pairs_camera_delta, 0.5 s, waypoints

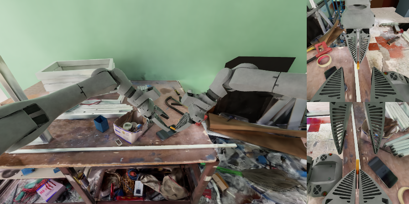R 131 144 665, -51 71 49, 7 -54 84, 6. L 71 110 649, 70 62 35, -6 54 -84, 81. Base. Camera 655, 1 -84 -54

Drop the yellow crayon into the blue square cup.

R: position x=+0 y=+0 z=+0 rotation rx=-0.3 ry=-0.1 rz=-0.3 grip=-6 | L: position x=+23 y=+24 z=+11 rotation rx=-0.4 ry=+0.1 rz=-0.1 grip=+2 | base forward=+0 left=+0 turn_left=+0.1
